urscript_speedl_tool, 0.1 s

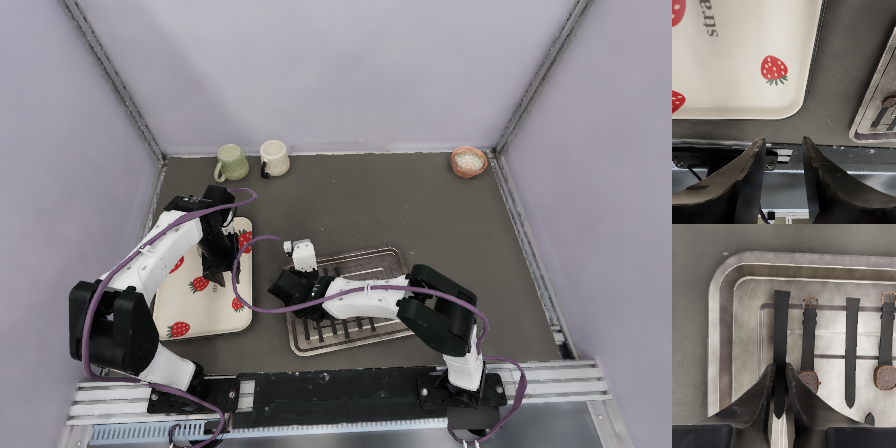R -68 880 355, -15 71 69, 98 -1 21, 9. L -244 795 342, 4 100 2, 98 -4 20, 30. Camera 918, 1 85 53, 100 -1 0

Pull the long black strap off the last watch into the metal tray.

speedl(in_tool([0.000, 0.000, 0.000, 0.00, 0.00, 0.00]), a=5) # right
rq_move(255) # right
speedl(in_tool([0.000, 0.000, 0.000, 0.00, 0.00, 0.00]), a=5) # left
rq_move(162) # left
